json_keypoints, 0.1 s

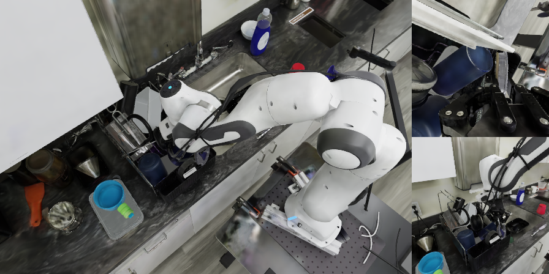R 420 159 353, -21 -8 -97, -91 -35 23, 18. Camera 69 466 1367, 32 -32 -89, -70 -71 0
{"arm": {"points": [445.2, 169.2, 470.3, 437.1, 165.7, 349.1, 402.6, 152.6, 357.7]}}

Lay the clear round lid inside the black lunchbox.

{"arm": {"points": [445.1, 168.4, 476.2, 428.9, 161.7, 357.1, 410.6, 154.8, 361.6]}}
